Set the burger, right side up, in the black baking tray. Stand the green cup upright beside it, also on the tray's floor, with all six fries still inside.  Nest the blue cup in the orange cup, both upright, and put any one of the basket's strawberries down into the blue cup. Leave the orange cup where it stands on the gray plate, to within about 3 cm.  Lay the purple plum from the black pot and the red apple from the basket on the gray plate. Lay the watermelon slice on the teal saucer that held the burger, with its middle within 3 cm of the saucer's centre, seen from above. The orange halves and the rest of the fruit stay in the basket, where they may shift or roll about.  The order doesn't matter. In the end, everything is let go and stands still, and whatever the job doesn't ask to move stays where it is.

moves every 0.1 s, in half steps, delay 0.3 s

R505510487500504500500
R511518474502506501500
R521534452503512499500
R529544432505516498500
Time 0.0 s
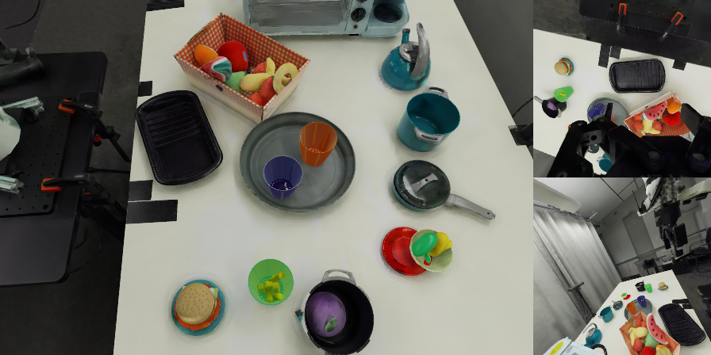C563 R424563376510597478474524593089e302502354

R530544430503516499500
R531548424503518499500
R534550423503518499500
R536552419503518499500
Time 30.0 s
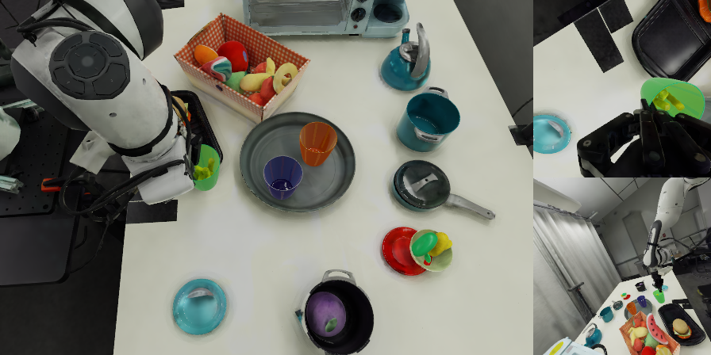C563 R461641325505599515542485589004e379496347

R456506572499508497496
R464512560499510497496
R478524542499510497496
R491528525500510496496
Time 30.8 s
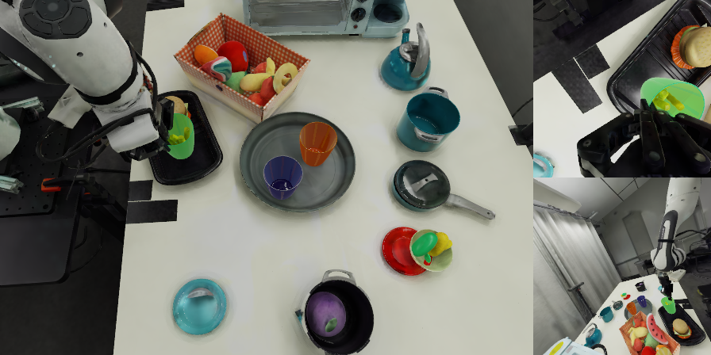C563 R447644344505599514543485589004e371492353

R514532499
R516530499
R517530498
R520524497
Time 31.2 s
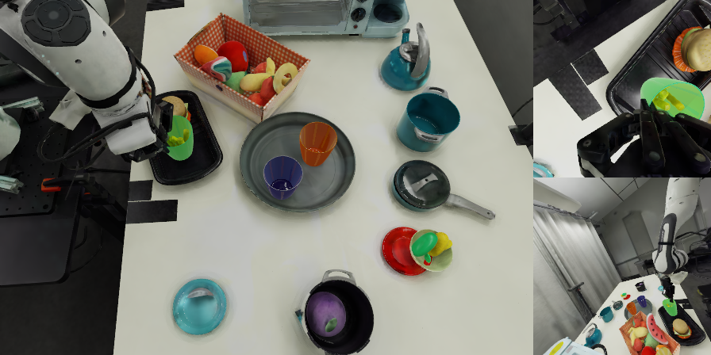C563 R445648345506599514544485589004e373493353

R522518498
R522512496
R522510496
R522508496
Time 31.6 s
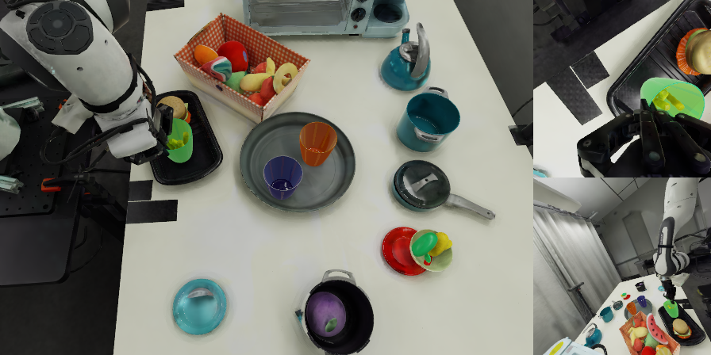C563 R445650345505599514544485589004e376494353

R522508496501502498525
R520510497501502498525
R513508498500500500523
R505506498500500500513
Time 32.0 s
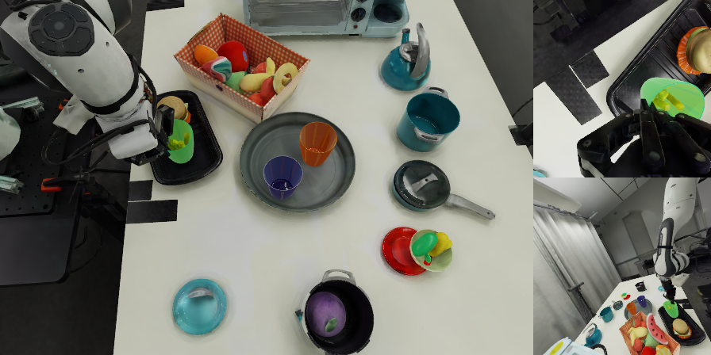C563 R446650345506599514544485588005e377494353

R501504498
hold
R497498496
R498496499
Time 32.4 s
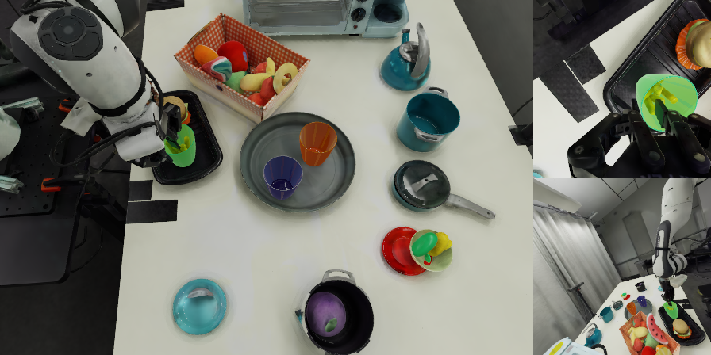C563 R448652345506599514545485588028e379495352

R498496499
R497496501
R497496501
R497496501
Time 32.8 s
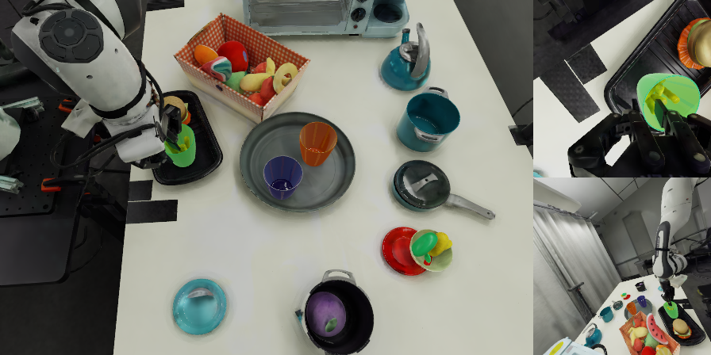C563 R448652344506599514545485588028e380495352

R497496501
R497496501
R497496501
R497496501
R497496501
R497498501
R497498501
R495500502
R495500502
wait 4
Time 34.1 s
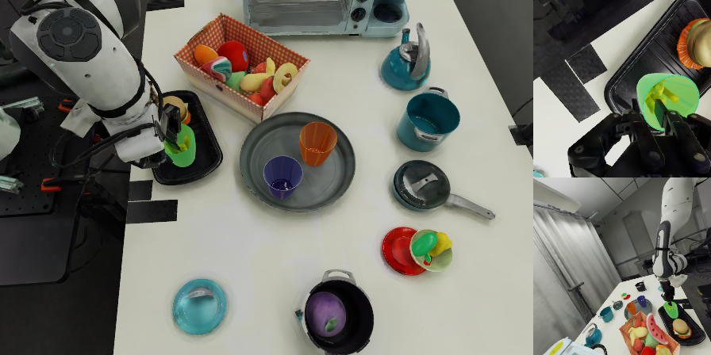C563 R448652344507599514545485588028e379495352

hold
R502474496
R502450492
R527426478500496500500
R549412467500494500500
R571426463501492503516
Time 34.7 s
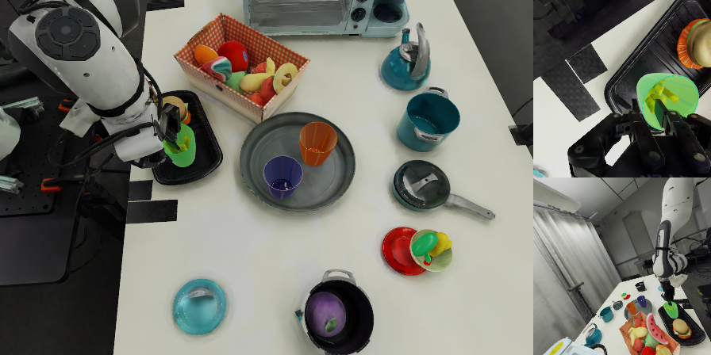C563 R448650344507599514543485589028e377494352

R585448459501492503516
R587474455500492504513
R590490453499490506500
R592502449498488508500
